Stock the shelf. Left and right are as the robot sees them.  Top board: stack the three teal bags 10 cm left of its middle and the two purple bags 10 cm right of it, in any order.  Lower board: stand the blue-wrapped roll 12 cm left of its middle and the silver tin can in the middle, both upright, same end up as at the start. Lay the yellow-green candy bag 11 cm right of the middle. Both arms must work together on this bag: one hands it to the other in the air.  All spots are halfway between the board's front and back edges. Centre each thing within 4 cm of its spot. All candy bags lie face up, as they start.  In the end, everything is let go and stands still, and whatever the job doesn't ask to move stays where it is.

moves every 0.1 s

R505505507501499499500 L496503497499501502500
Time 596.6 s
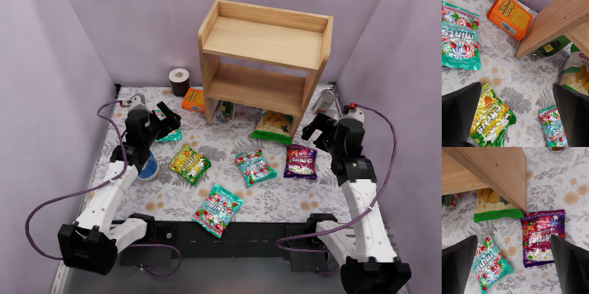C560 R581678365508546588590534474090 L450678381514539591585448510090

R510510513502499498500 L492507494499501505500
R517517523504497496500 L488510490498502507500
R521518531506496494500 L486512488498502509500
R518512531508494493500 L488508488498503508500
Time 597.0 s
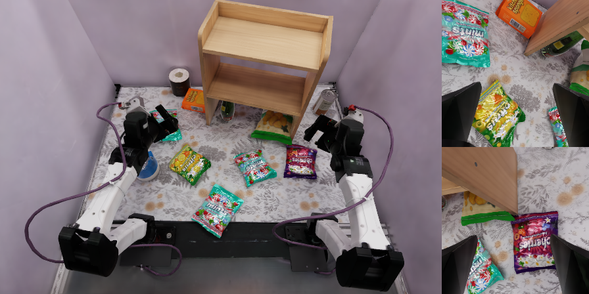C560 R587687369509549587590532472090 L446681379511542590588453511090

R518507534511493492500 L489508487498504508500
R518504536513492491500 L488509487498504508500
R519504535513492491500 L489511487498504508500
R519506536513492491500 L488511486498504509494
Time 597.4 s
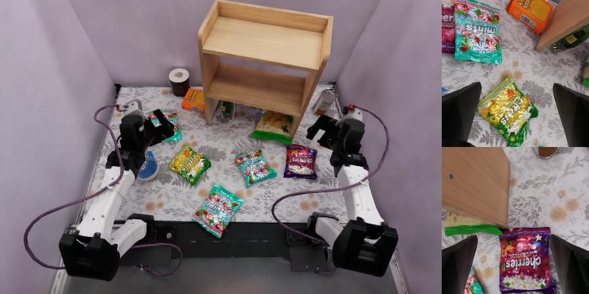C560 R593695377508546588593529477090 L442684376509545589591460511089

R519505537514491491500 L488511486498505509494
R517501535514492491500 L489510487498505509500
R518503536514492491500 L489511487498505509500
R518503537515492490500 L489512486497505509500
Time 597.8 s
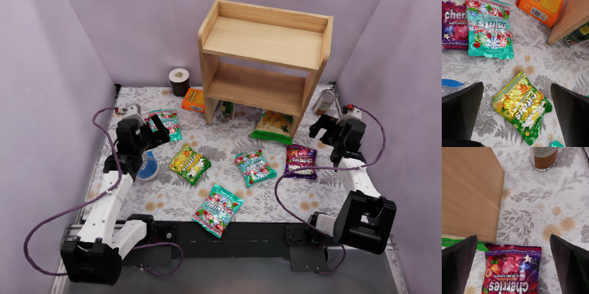C560 R599702386505541591595526483090 L438687373507547588594467510085

R516501533515493491500 L490511487498504508500
R517504533515493490500 L489511487498504508500
R518503534515492490500 L489511487498505509500
R518501533515493490500 L490510488498505508500
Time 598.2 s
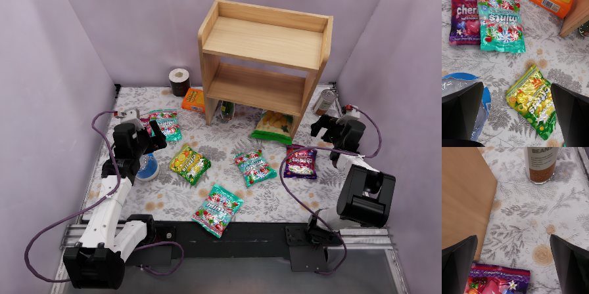C560 R604708393503536593597523488090 L435690370505549587596474509085

R519504533515493490500 L490510488497505509500
R519500535517493489500 L490511487497505509500
R519496536518493488500 L491511487497505508500
R521496538518493488500 L489512486497504508500
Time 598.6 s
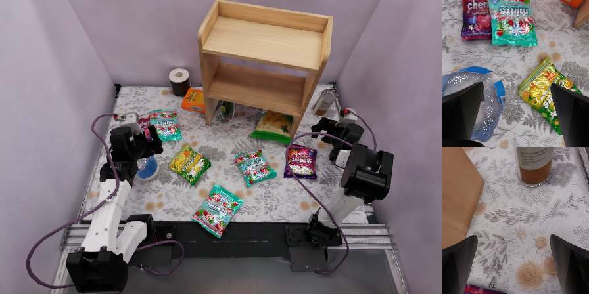C560 R610721401500531595598519494090 L430693367503553585598483507085

R522495539520492487500 L490512487497505508500
R521493537520493487500 L490511488498505508500
R520496533518493488500 L491511488498505508500
R516493528517494489500 L493509489498505507500
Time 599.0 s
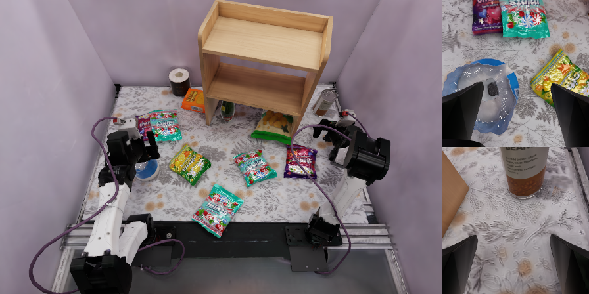C560 R616728409497523597599514500090 L426696363500555584599490506085

R514489526517494489500 L495507491498504506500
R512489522515495490500 L496506493498504505500
R510489518513496491500 L497506494498504504500
R509489515511497492500 L497506493499503503500
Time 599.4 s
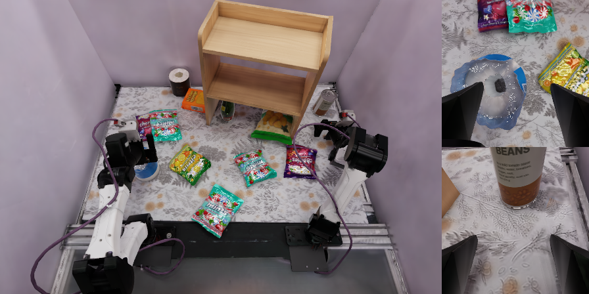C560 R619731414494515599600509505090 L424697362499556583600495504085

R508489513510497493500 L497506494499503503500
R508490512509498494500 L498505494499503503500
R508492511508498494500 L498505495499503503500
R508493511508498494500 L498505495499503502500
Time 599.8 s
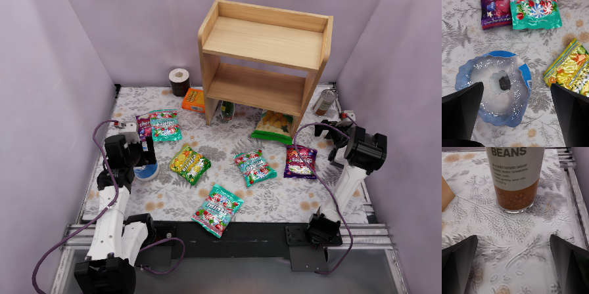C560 R620732416493511599600506506090 L423698361498557582600498503085

R507493510508498494500 L498505494499503502500
R506491509507498495500 L500503495
R505489507506499495500 L502502497
R504487506506499495500 L503502498
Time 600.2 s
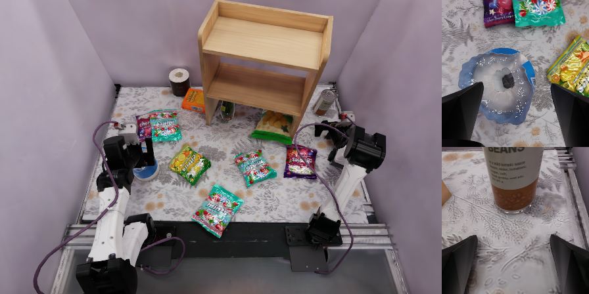C560 R621733417492510599600505507090 L422699360498557582600500503085

R505487506505499496500 L503502498
R504488505505499496500 L503502498
R504488505505499496500 L502502498
R504490504504500497500
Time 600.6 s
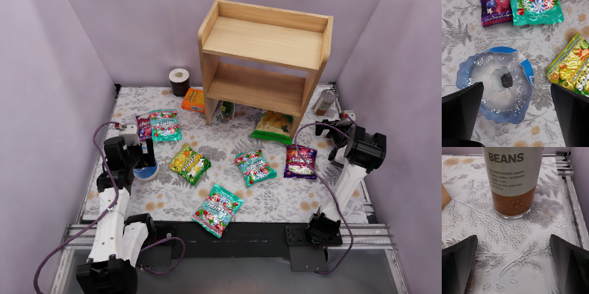C560 R621731418492507599600503508090 L422699359499558582600500501085

R502494503503500498500
R501498501
hold
R500502500
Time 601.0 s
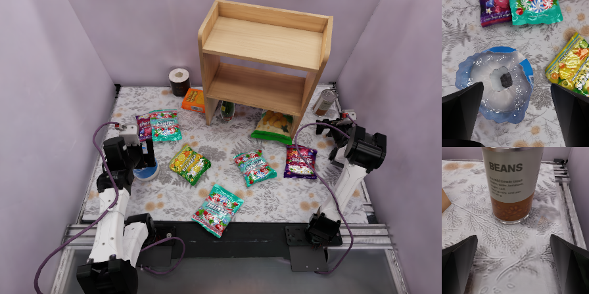C560 R622729418492505600600501508090 L423700359500558582600500501085

R500502500
hold
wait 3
R499502507 L501503504500499500489
R497503515 L503506507500499500489
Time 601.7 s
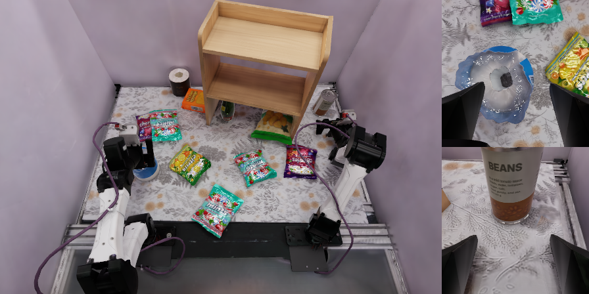C560 R622729419492504600600500508090 L423700359500558582600500501078

R495505525 L504510511500499500485
R493507529498499501500 L504512515501499500492
R490512535497499501500 L502514515503498500494
R491515538496500502500 L499516514504497500500
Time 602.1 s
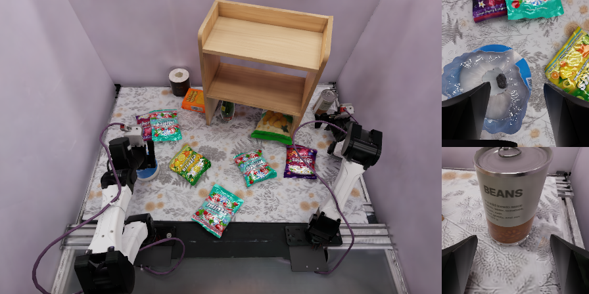C560 R621729429489501599599499511090 L424707361501561580600500499067

R493517536495502502500 L498516513504497500500
R494518532494503502500 L498513514505497500500
R495515524494503502500 L499510514505498500500
R497513519495503502500 L499508513505498500500
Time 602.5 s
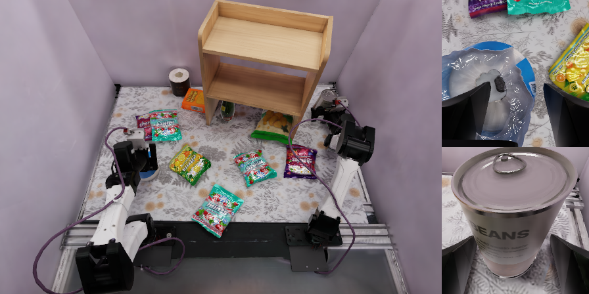C560 R620731439489502599599499511090 L424713362500560580600500500067

R498511513496502502500 L499505511504498500500
R498510509496502502500 L500506508503498500500
R497509505496502502500 L500505506
R496508503496502502500 L500505504
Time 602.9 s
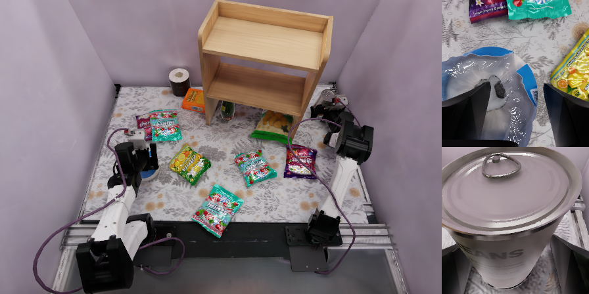C560 R621732442490503599599500510090 L424714364500557582600500500067

R496506503497502501460 L500504503500498500460
R496506502497501501460 L500503502500498500460
R497505502498502501460 L501504501499498499460
R498505501498501501460 L501504501498498499467
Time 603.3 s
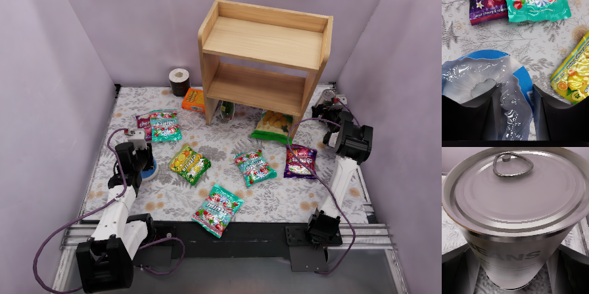C560 R620732442490504599599500510071 L424714365500556583600500500032

R498505501498501501460 L500504501499498500469
R499505501498501501460 L500504500499499500469
R499505501 L500503500499499500469
R499499499 L499496500
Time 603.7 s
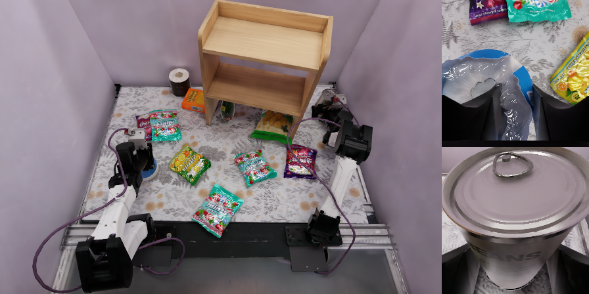C560 R620732442491504600600500509071 L424714365499556583600500501032

R499493496 L499489500
R500480488 L500472500
R500467479 L500458500
R500468480 L500460501
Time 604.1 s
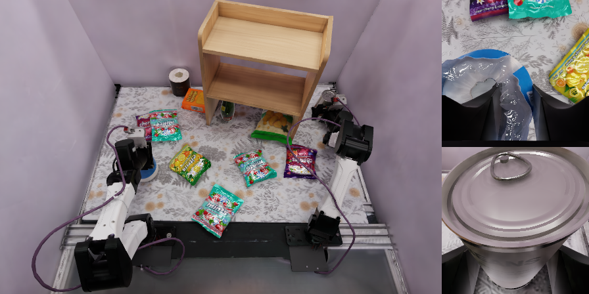C560 R619733439492508599600502508071 L424711364499560580600500501032

R501468487 L500465503503500500490
R502468496505499498490 L500478502503500500490
R503468498506499498490 L500483501503500500490
R503468498506499498490 L500480505506500501490
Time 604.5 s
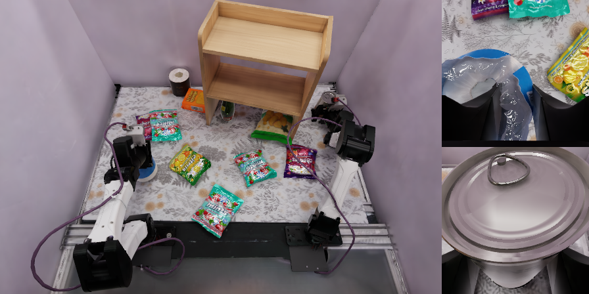C560 R618733437492512599600504508070 L424709363499562578600499502032

R503468499507499498490 L499478507507500501490
R504469501508499497490 L499478507507500501490
R503469503509499497490 L499481507506500501490
R502470505509499497490 L499489504504500500490
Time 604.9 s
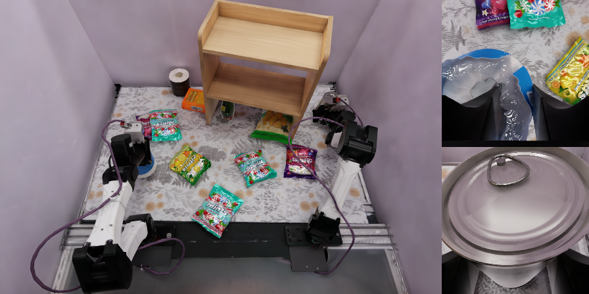C560 R619732436492514599600505507070 L424705364499559581600500502032

R499471506509498497490 L500497501
R498476506508498497490 L500501500
R499483505507499497490
R500490504505500498490
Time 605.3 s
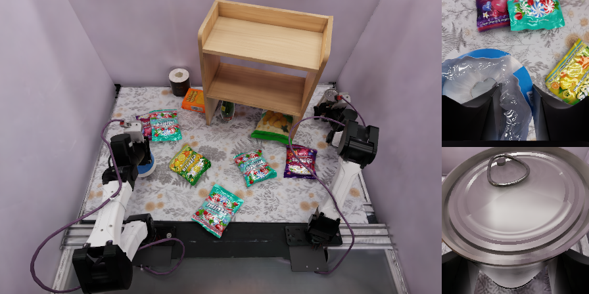C560 R619726437491508599600502509070 L424704365499558582600500502032

R500494503
R501498502
hold
R502502501
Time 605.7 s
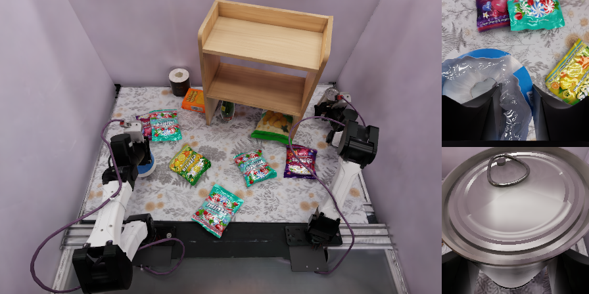C560 R619724437491506599600501509070 L424704365499558582600500502032

R502502501
R501502501
R498497493 L507494503502502500490
R496492484498501501490 L513488505503503500490
R492485472 L523478509505504500490
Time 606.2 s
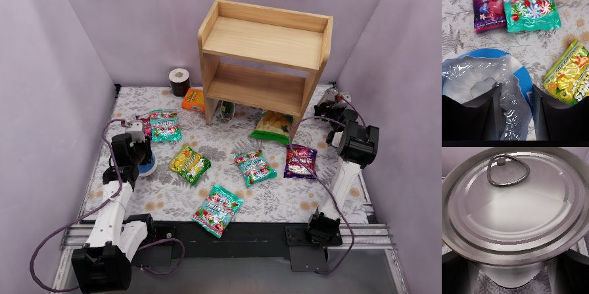C560 R619724435491507599600501509070 L426703365501557582600500499032

R488479462497501500490 L530469512507505500490
R488476463 L528464514509504499490
R487478463498501500490 L527464514509503499490
R487485461497502501490 L526467513508502499490
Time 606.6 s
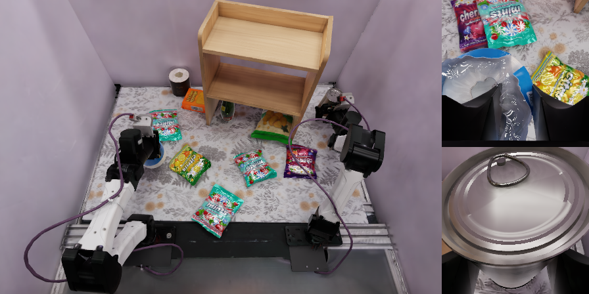C560 R614713425491505599600500509070 L436694368508550586600499491031

R486493457494502501490 L530466514508503499490
R491501468494502502490 L521474512506501500490
R492501468494503502490 L520473513506500499490
R491503466494503502490 L522473513507500499490
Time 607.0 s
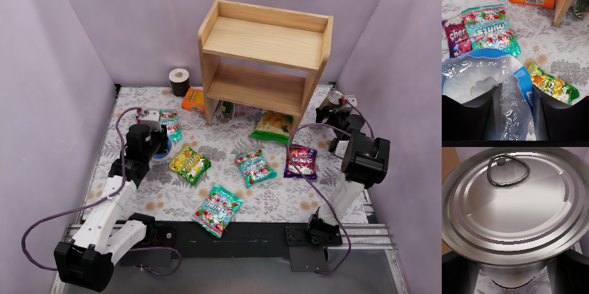C560 R611706416492504600600500508070 L445687370513545588599498486031

R488506456492503502490 L529468514508502499490
R491508467492502502490 L522473512507501499490
R491505468493503502490 L522472512507501499490
R491507466493503502490 L523471513508500499490
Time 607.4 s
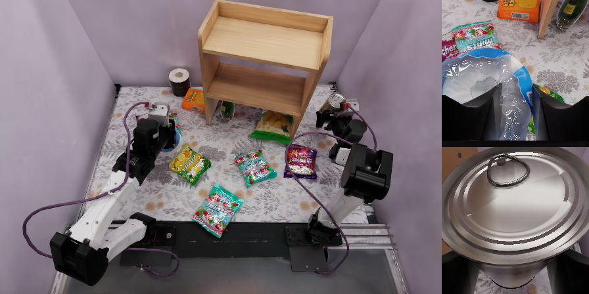C560 R607699406493503600600499507070 L453681373517540590598498482031

R487513457491503503490 L531468513509502499490
R491516466491503503490 L524472511507501499490
R490514469492503503490 L523471512508501499490
R490516468491503503490 L524470512508500499490
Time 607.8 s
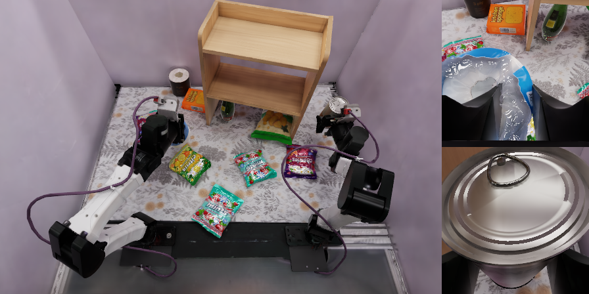C560 R603694396494501600600498506070 L462674375522534591597499477031

R487520460490503504490 L533467513509502499490
R484518459490503504490 L537464513510502498490
R483516462492503504490 L536463514510502498490
R482519465491503504490 L535463514510501498490
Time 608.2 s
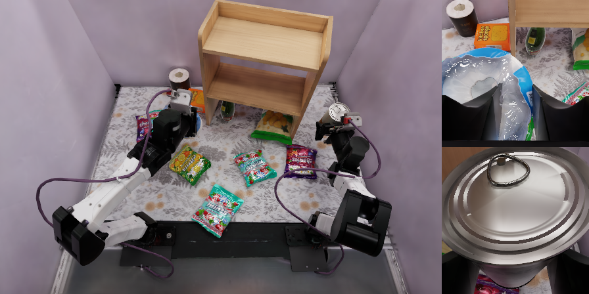C560 R598688384495498600600497505070 L474666378527528592596499472031

R479525469490502505490 L535464514510501498490
R477528471489502506490 L536465514510501498490
R476529474488501506490 L536466514510502499490
R472529478488501506490 L536466517510501499490
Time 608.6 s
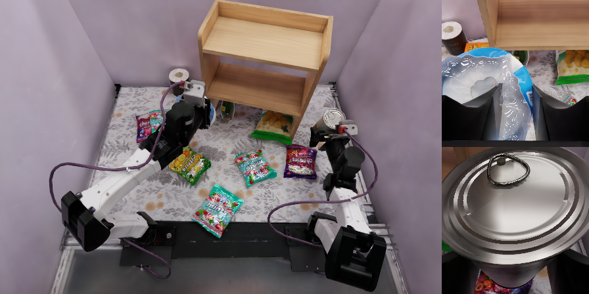C560 R589683375493494600600496507070 L486658381532520593595498468031

R469527482488501505490 L536467519510501499490
R467528486487501505490 L537468520510501500490
R469529492486502504490 L530477529508501500490
R474529499485504503490 L523485537506500501490
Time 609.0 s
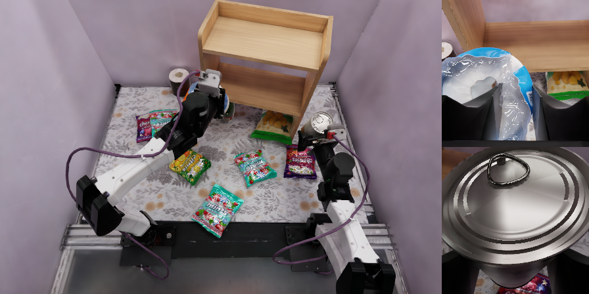C560 R577679370487492599599498513070 L497652386534514593594498465031

R476526504485505502490 L517492544504499501490
R487522506487506501490 L511495534503500502490
R485510511490506500490 L511495535503501501490
R481501515492506500490 L513494534503502501490
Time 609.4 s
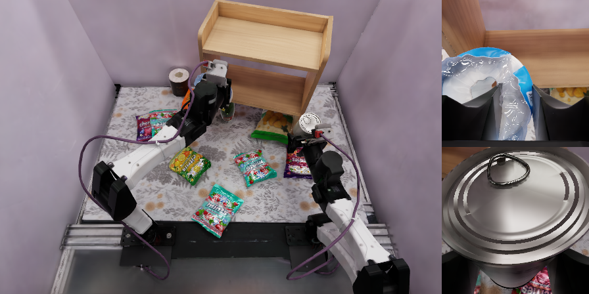C560 R567681370486498599599500514070 L502652398532513594595499467031

R472497518492505500490 L517492541503502500490
R478501514493503499490 L514494532503502501490
R480503516493504499490 L512499528502502502490
R480504518493505498490 L512500525502502502490
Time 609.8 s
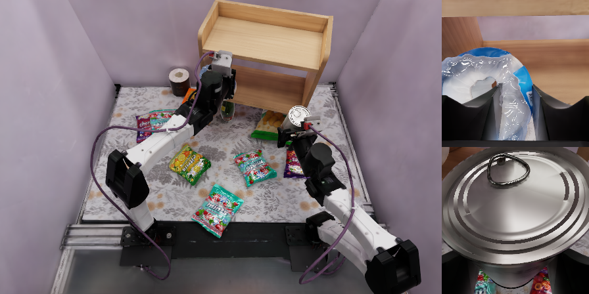C560 R558677373484499599599501516070 L505653408532512594595499467031

R471501523493505498490 L513497530502502501490
R474503517494503498490 L509497524502502502490
R478503518495504498490 L507501519501502502490
R484504519496505498490 L505502513501502502490
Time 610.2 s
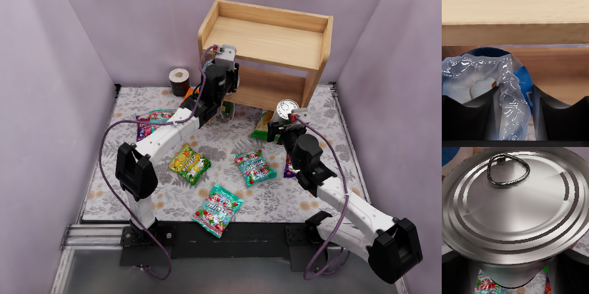C560 R549674377484502599599500516070 L508653415533511594594499467031

R482503521496505498490 L506500512501502502490
R479504519496503498490 L505501512
R483504515497503499490 L504501512
R487504514497503499490 L503502510
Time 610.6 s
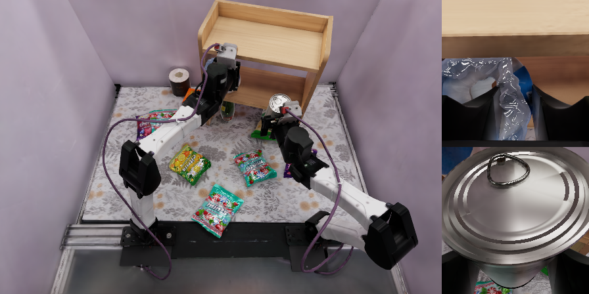C560 R543672381485503599599500515070 L509654418533511594594498467031

R489506513497503499490 L502501508
R490507513497503499490 L502501506
R490509513497503499490 L502500506
R489509512497502499490 L502500507
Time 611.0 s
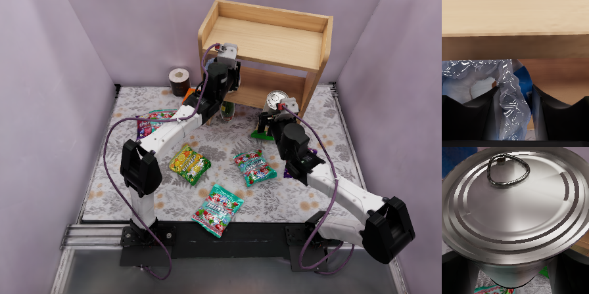C560 R541671383486503599599500514070 L510655418533512594594498467031

R489509512497502499490 L503500507
R490509511497502499490 L503500507
R492509509497502499490 L502500506
R495510507497502499490 L502500505
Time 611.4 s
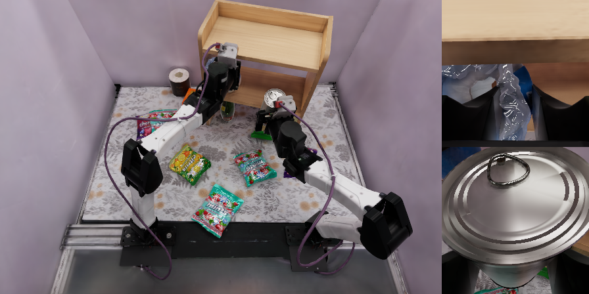C560 R540670385486503599599500514070 L510655419533512594594498467031

R496511507497502498490 L501500505
R496511506497502498490 L501500505
R496511506497502498490 L501500504
R496511505497501498490 L501500503
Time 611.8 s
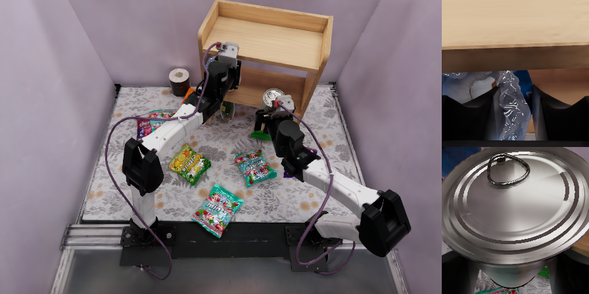C560 R539672386487505599599499513070 L510655420534511593594500466031

R498508503
R500503502
hold
hold
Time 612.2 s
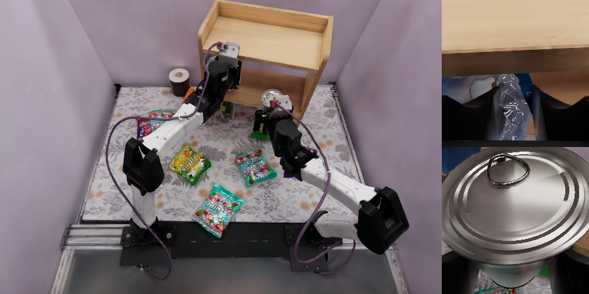C560 R539673386487506599599498513070 L510655420534511593594501466031

hold
hold
hold
L499500499500500500530
L499500499500500500530
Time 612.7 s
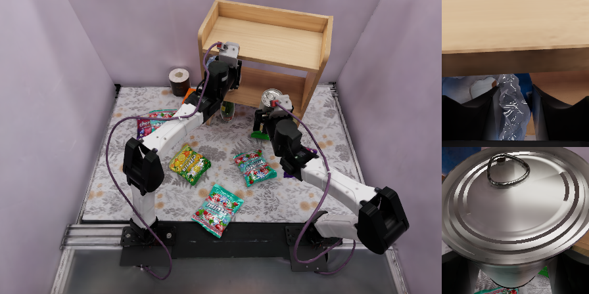C560 R539673386487506599599499513070 L510654420534511593594501466045

L500500499500500500528
L499503499
L499504499
L499504499
